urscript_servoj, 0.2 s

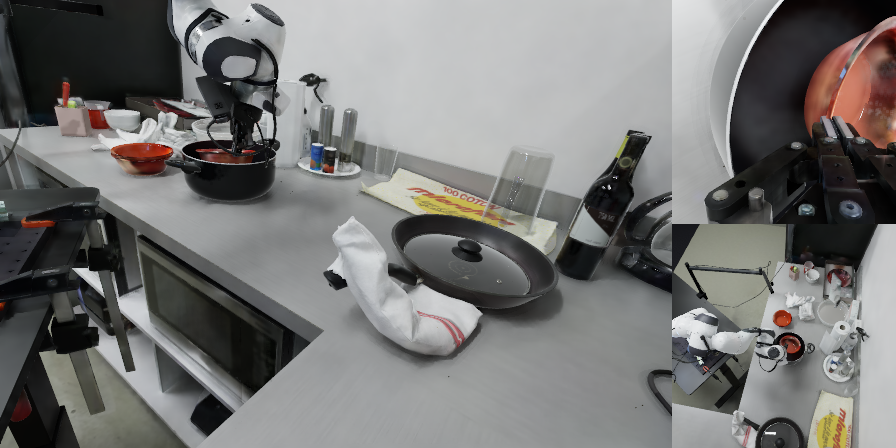R joints -17 41 44 -124 -3 159 11, 480 348 122, -11 45 -89, -16 87 46, 4. Camera 332 -534 360, 42 80 -43, 90 -41 12
servoj([-0.2923, 0.7191, 0.7720, -2.1680, -0.0583, 2.7827, 0.1981])
rq_move(242)

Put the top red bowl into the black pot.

servoj([-0.2638, 0.7892, 0.7398, -2.1427, -0.0862, 2.8318, 0.1619])
rq_move(254)
